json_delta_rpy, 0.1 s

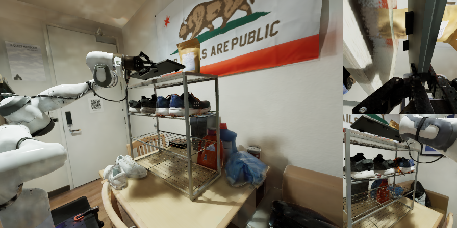R 578 -6 708, 83 -54 -12, 11 -6 99, 18. Camera 86 -651 527, 67 73 -12, 73 -68 -7

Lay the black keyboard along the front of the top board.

{"arm": {"position": {"x": 0.3, "y": 0.4, "z": -1.2}, "grip": 0.00}}
